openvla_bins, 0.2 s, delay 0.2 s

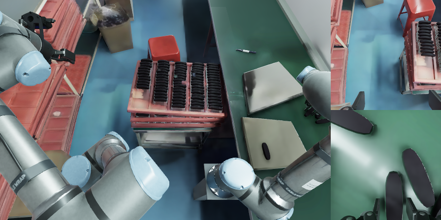R 810 7 1037, 0 48 88, 62 69 -38, 40. L -396 -186 713, 2 4 100, 100 1 -2, 88. Camera 936, -1 -48 -88

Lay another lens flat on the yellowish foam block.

128 128 128 128 128 128 116 128 128 128 128 128 128 255
